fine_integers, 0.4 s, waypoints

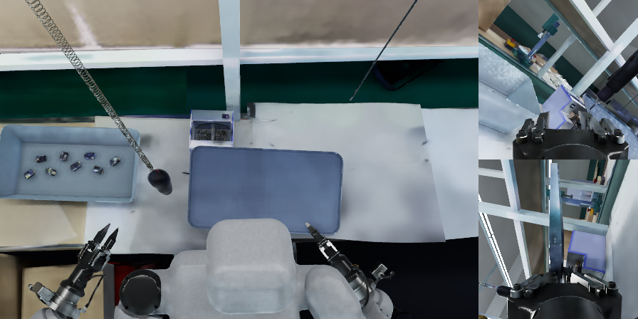R 171 -211 130, 76 62 18, 26 -4 -97, 8. L 169 331 167, 85 -52 -8, -34 -66 68, 45. Camera -7 -13 1654, 24 -1 -97, -2 -100 0
17127,-21090,12994,-13638,4905,-8907,770,16903,33059,16720,18433,1827,13630,4542

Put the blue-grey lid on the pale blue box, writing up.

24706,-7205,13938,-14003,3205,-8401,56,13938,25244,13667,14306,5344,12822,4524
